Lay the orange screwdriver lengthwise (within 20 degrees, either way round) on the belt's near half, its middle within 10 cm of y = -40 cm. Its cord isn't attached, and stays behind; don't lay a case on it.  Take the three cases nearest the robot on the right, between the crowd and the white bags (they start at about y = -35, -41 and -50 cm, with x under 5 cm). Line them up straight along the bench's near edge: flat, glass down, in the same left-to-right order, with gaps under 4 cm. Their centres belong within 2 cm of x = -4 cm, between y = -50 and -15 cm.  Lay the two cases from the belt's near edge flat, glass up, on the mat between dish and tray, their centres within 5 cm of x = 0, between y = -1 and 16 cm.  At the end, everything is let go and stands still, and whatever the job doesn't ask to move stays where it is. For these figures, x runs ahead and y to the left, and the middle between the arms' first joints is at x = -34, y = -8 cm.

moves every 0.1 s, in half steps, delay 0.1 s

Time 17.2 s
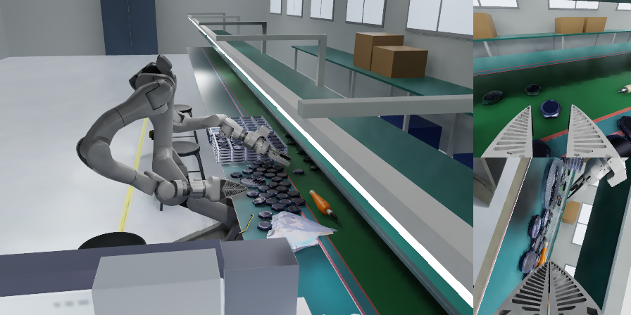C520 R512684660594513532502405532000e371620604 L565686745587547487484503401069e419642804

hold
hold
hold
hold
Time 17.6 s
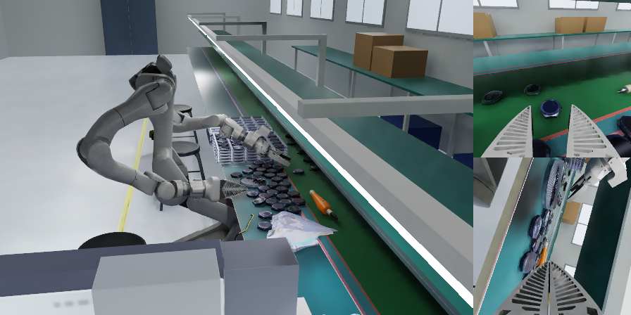C520 R512684660594513532502406533000e371620604 L565686745587547487484503401069e419642804

hold
R499502496521506509500 L500500502
R497504493542510520500 L498500502
R493502495562514529500
R489504494576518535500
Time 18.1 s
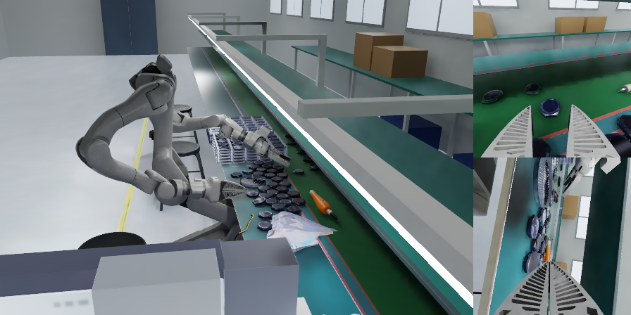C520 R512685658594516529513402513000e370619604 L564687745587547487484503401069e419642804

R488504496582520536500
R490502497584522536500
R497500495582524534518
R498502498578524532518
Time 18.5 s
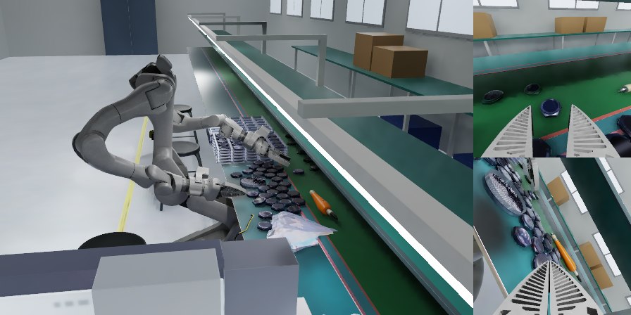C520 R511687656593524526534418454002e367615605 L564686745587547487484503401069e419642804

R503500496573524529534
R505500495569526528523
R507498495563524525533
R507498495559524525523
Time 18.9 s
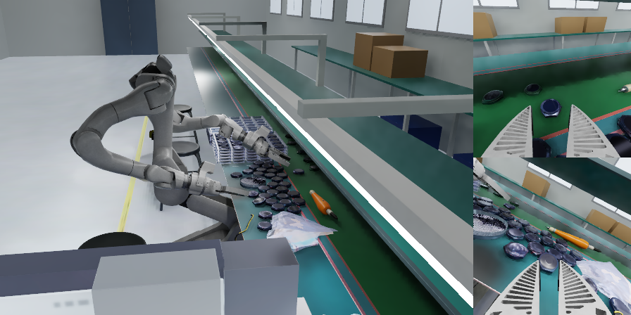C520 R512688655592532523535461415039e364615609 L564686745587547487484503401069e419642804

R507498495550520519521
R505500497542516516512
R503498496523508509507
R502496498506502503500
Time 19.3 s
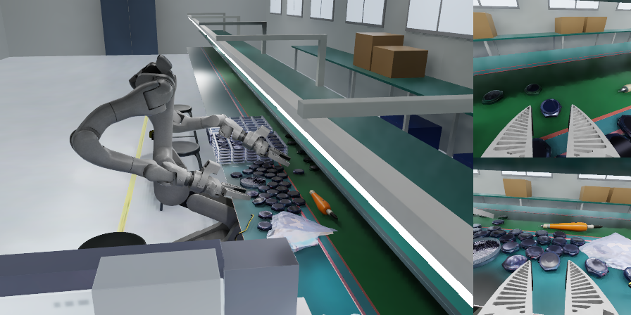C520 R513689654590536523527495404064e363615614 L564686745587547487484503401069e419642804

Re497500510
Re497500510
hold
hold
